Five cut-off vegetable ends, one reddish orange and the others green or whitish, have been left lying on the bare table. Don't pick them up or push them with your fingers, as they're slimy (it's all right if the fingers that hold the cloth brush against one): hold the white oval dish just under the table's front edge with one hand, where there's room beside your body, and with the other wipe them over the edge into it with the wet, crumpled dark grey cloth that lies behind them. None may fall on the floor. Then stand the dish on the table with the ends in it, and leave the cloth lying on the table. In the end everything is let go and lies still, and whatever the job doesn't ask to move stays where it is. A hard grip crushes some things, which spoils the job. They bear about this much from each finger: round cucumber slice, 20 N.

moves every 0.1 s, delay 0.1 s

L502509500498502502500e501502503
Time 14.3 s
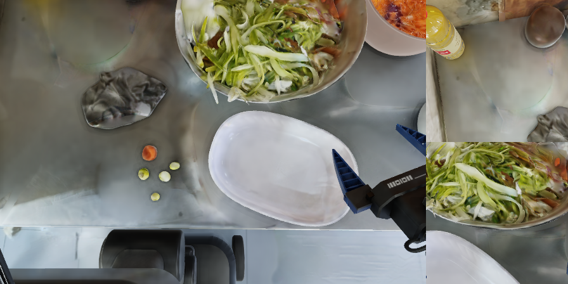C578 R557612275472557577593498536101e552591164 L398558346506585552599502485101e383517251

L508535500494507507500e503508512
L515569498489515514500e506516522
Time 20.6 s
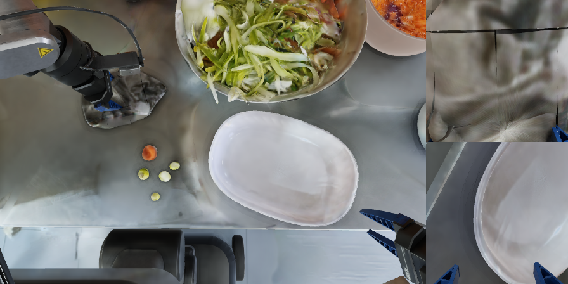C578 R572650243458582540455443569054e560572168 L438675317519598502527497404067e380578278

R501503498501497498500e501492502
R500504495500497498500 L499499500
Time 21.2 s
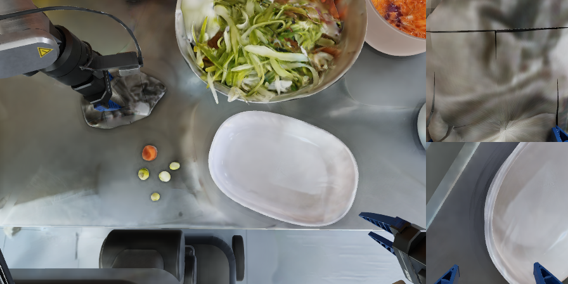C578 R573652242459583538449445566054e560570169 L437674316519598502527497404067e380578278

R501502498501498498500
R501503497501497498500
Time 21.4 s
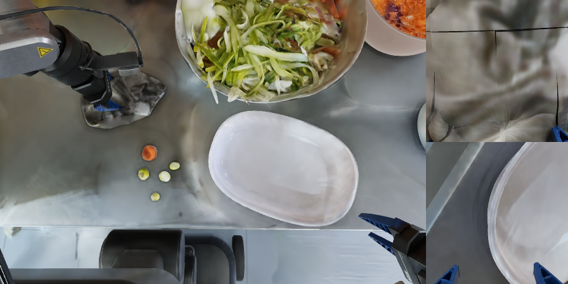C578 R573653241460583538447445565054e560570169 L437674316518598502527497404067e380578278

R500503498501497498500e501496501
Re501495502
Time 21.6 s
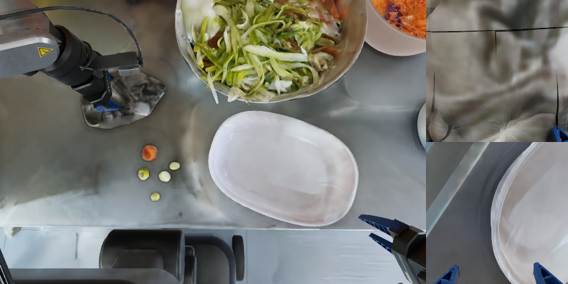C578 R574653241460584538445445563054e560570168 L437674316518598502527497404067e380578278

hold
hold
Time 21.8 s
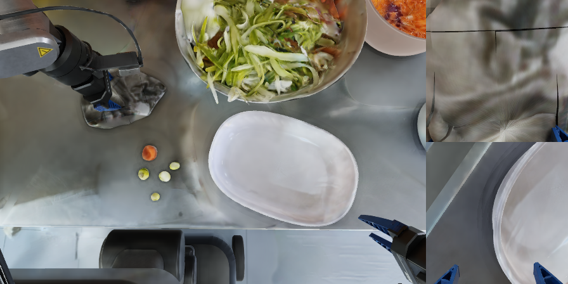C578 R574653241461584538444445562054e560569169 L437674316518598502527497404067e380578278

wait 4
R500501501
R500503502
R499506504
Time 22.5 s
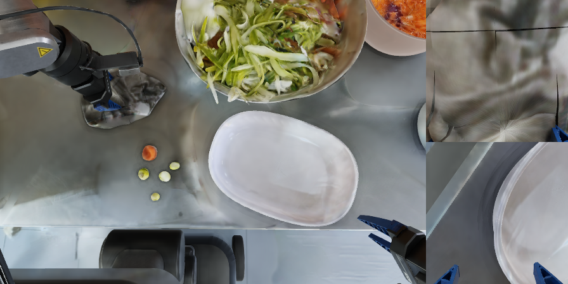C578 R573654241460584538444446562054e561569169 L437674316518598502527497404067e380578278

R499508507
R499510508
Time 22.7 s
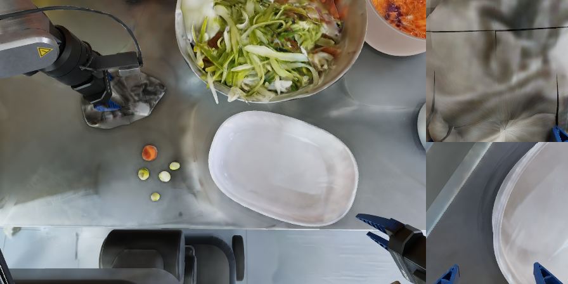C578 R573655242460584538444445562054e561570169 L437674316518598502527497404067e380578278

R499510508500499500500
R498511508
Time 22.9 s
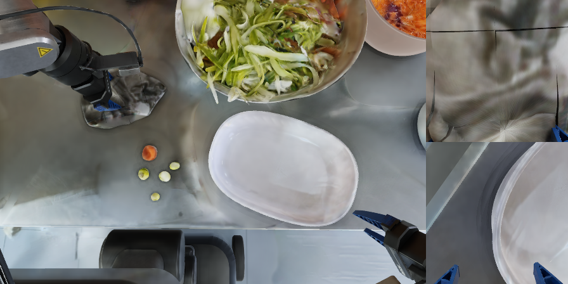C578 R573657243460584538444445562054e562571171 L437674316518598502527497404067e380578278

R499511509
R498511508
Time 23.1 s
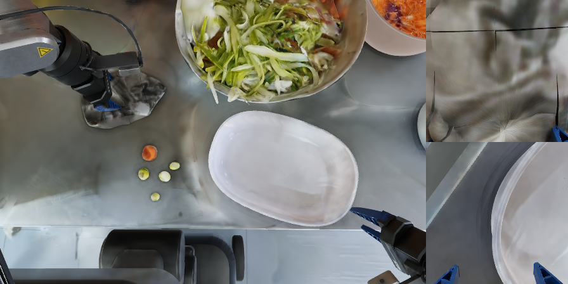C578 R572659245460584537443445562054e563572172 L437674316518598502527497404067e380578278

R497511507
R496511506
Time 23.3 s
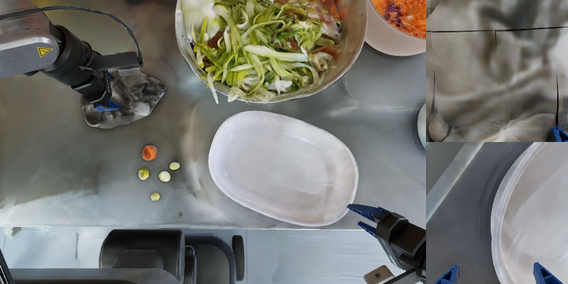C578 R572661246460584537443445562054e563573173 L437674316518598502527497404067e380578278

R495511506
R494511506
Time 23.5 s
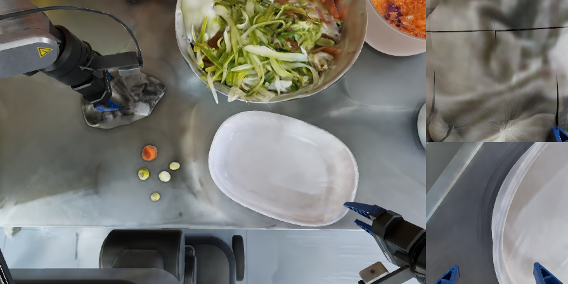C578 R571664247460584537444445562054e564574173 L437674316518598502527497404067e380578278

R494511506
R495511506
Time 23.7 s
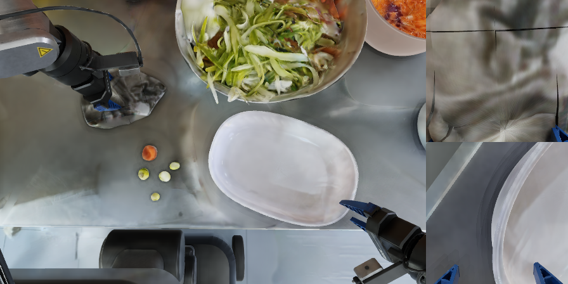C578 R570666248460584537444445562054e564575174 L437674316518598502527497404067e380578278

R495511506
R495511506
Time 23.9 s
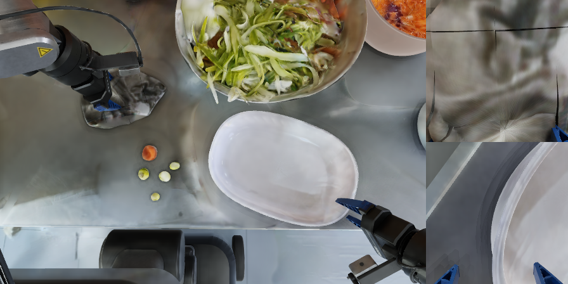C578 R569668249460584537443445562054e565576175 L437674316518598502527497404067e380578278

R495510505
R496507504
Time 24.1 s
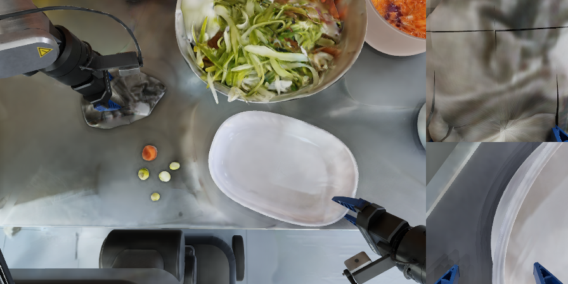C578 R568670250460584537444445562054e565577176 L437674316518598502527497404067e380578278

R497505503
R499503502500499500460
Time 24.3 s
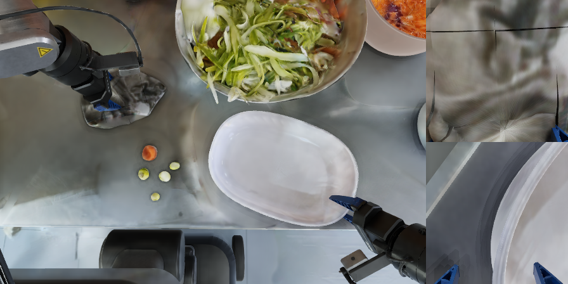C578 R567671251460584537444445562054e565578176 L437674316518598502527497404067e380578278

R499502502500499500460
R500501502500500500460
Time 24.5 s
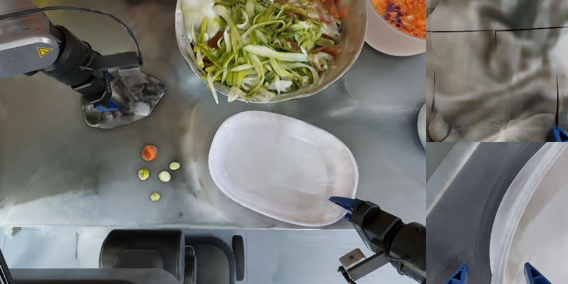C578 R566672251460584537443445561031e565579176 L437674316518598502528497404067e380578278

R501501501500500500480
hold
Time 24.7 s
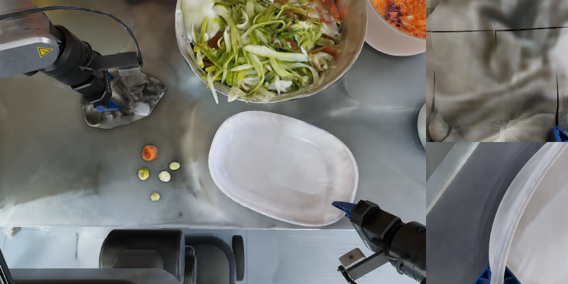C578 R566672251460584537443445561004e565579176 L437674316518598502528497404067e380578278

hold
hold
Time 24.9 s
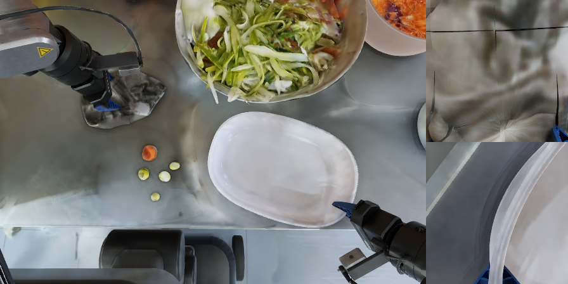C578 R566672251459584537443445561004e565579177 L437674316518598502528497404067e380578278

hold
R500496500
R500492500
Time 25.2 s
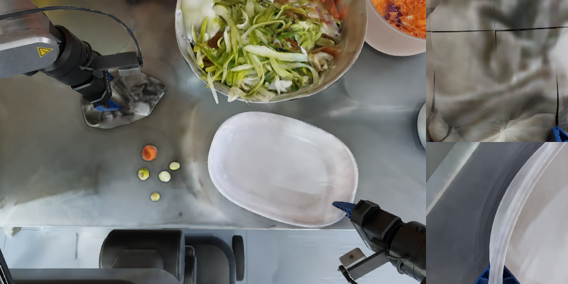C578 R567672251460584537443445561004e565579177 L437674316518598502528497404067e380578278

R500487501
R499484501
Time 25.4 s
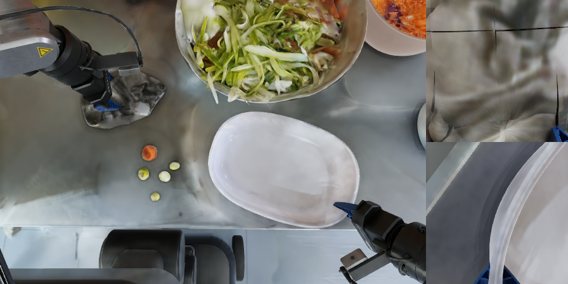C578 R567671251460584537443446562004e565578176 L437674316518598502528497404067e380578278

R499484501
R499484500
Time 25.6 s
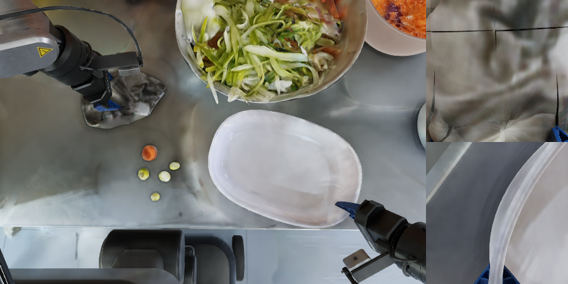C578 R567668251460584537443446561004e565576176 L437674316518598502528497404067e380578278

R500485501
R499487501
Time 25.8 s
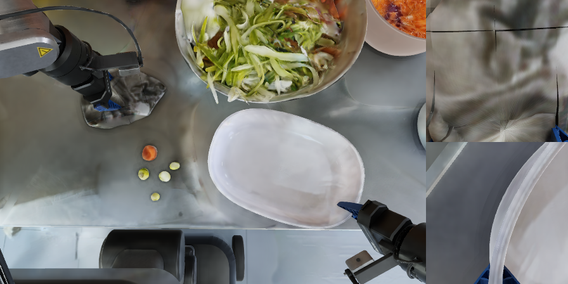C578 R567665251460584537443446561004e565574175 L437674316518598502528497404067e380578278

R499492501
R499496500
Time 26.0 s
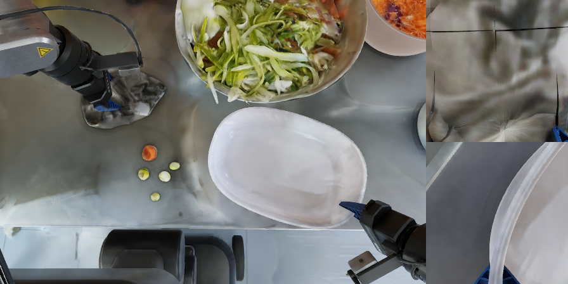C578 R567663251460584537443446561004e565573175 L437674316518598502528497404067e380578278

R499498500
R499498501
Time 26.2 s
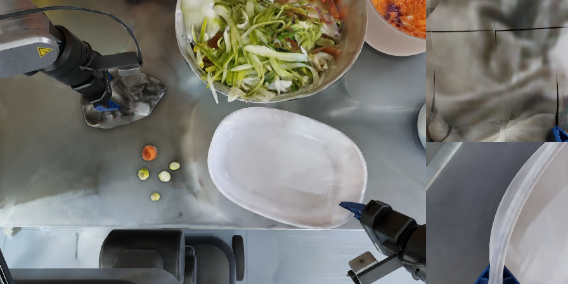C578 R567663251460584537443446561004e565573174 L437674316518598502528497404067e380578278

R499498501
R499498501
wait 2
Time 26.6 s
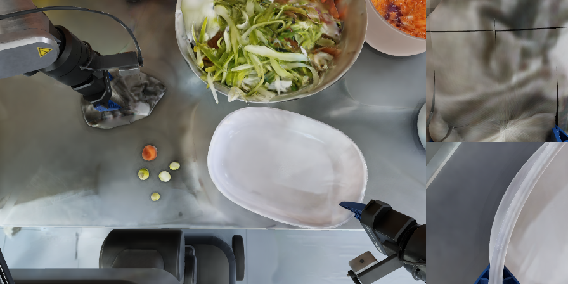C578 R567662251460584537443445561004e564573174 L437674316518598502528497404067e380578278

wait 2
R501501495e499499498
R503505481499500500498e495499493
R505510460497500500498e489498485
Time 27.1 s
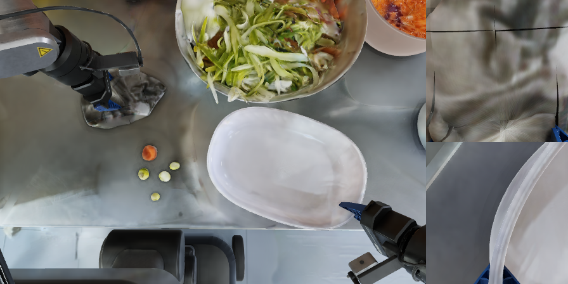C578 R567663250459584537443445561004e564573174 L437674316518598502528497404067e380578278

R505512442497500501498e483497478
R502511429497500501498e478495474
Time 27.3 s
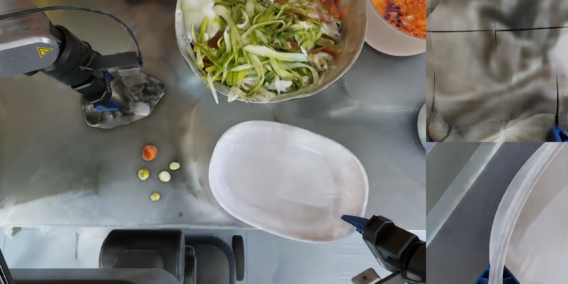C578 R568664241459584536442446561004e561572170 L437674316518598502528497404067e380578278

R499509420497501501498e473493472
R494504417e471491473
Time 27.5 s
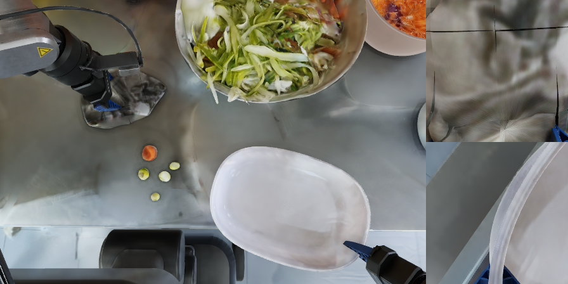C578 R568666227459584534442446561004e557571165 L437674316518598502528497404067e380578278

R490500419e470489475
R487496426e471489479
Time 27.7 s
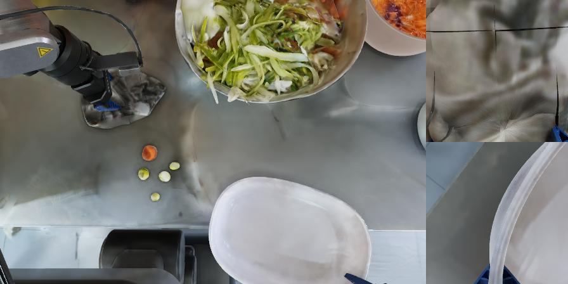C578 R568666211458584534442447561004e551569159 L437674316518598502528497404067e380578278

R487493438499501501498e475490483
R488493453500501500498e480492488
